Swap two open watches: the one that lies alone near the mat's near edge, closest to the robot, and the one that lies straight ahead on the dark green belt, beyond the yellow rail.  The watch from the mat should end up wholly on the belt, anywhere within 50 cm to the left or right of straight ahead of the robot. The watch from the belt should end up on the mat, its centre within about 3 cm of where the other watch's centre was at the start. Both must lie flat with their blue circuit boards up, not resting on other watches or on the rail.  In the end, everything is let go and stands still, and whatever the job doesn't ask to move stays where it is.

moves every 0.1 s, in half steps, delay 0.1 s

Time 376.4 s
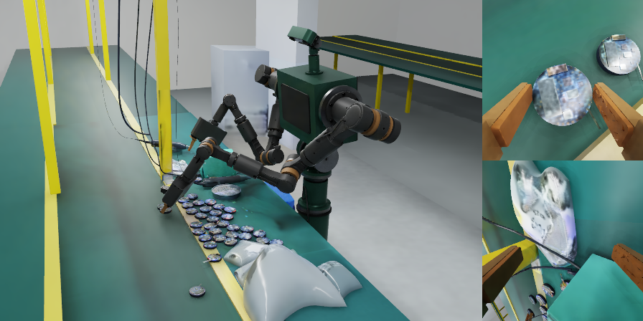C520 R449691791448583481579556527072e528692781 L429703671448584518531499595045e540668659

L500508500
L500508500
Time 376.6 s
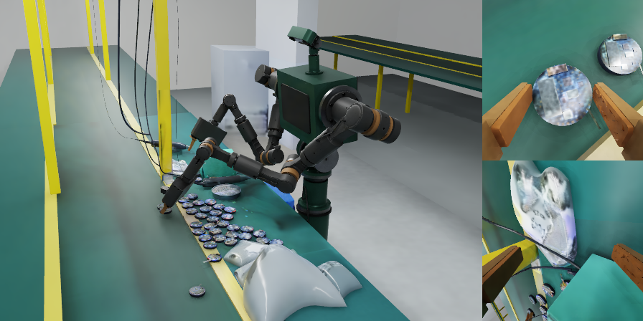C520 R449691791448583481579556527072e528692781 L429704671448584518531499595045e541668659

L500508500
L500508500
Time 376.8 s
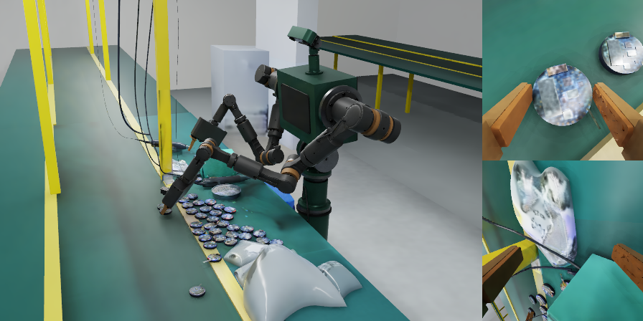C520 R449691791448583481579556527072e528692781 L429705671448584518531499595045e541668658

L501506498
L501504498
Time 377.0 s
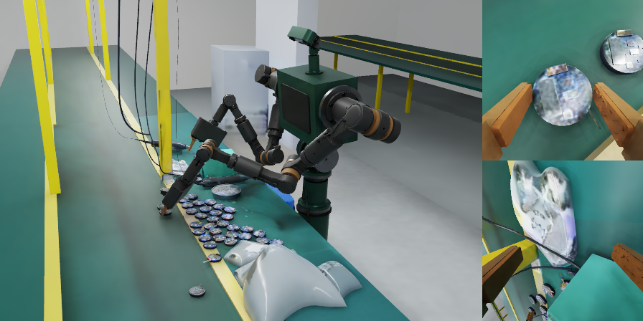C520 R449691791448583481579556527072e528692781 L429705671448584518531499595045e541668658

L500506500
L500506500
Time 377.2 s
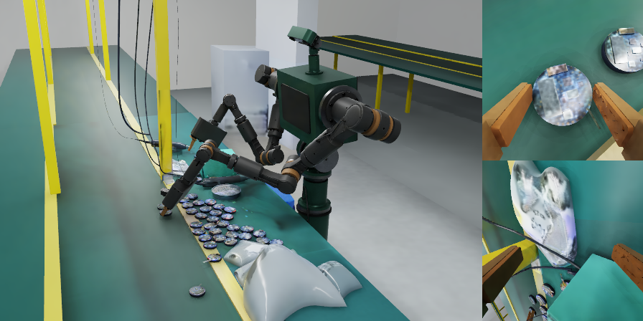C520 R449691791448583481579556527072e528692781 L429706671448584518531499595045e541668658

L500506500
L500504500
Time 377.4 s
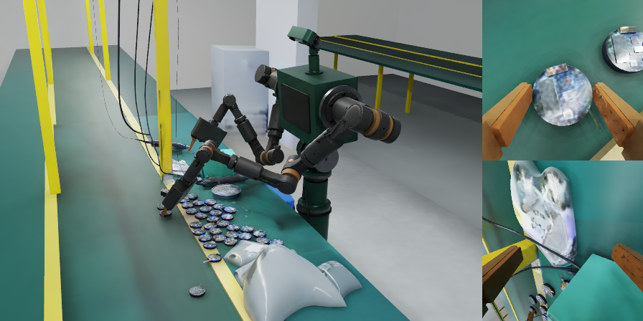C520 R449691791448583481579556527072e528692781 L429706671448584518531499595045e541668658

L502506501
L500506500
